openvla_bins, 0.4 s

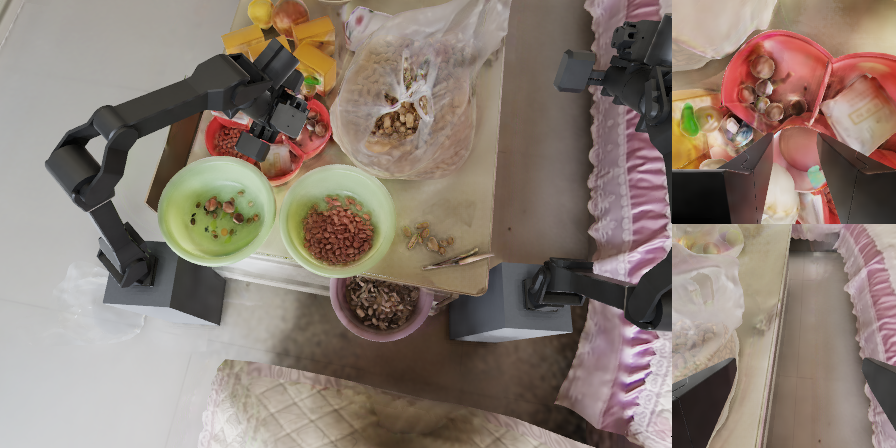R 454 -276 764, 5 -56 83, 100 8 0, 86. L -113 -212 919, 22 3 97, -45 89 7, 30. Camera 1386, 1 -30 -95

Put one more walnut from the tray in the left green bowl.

128 128 128 128 128 128 255 153 120 174 150 141 121 88
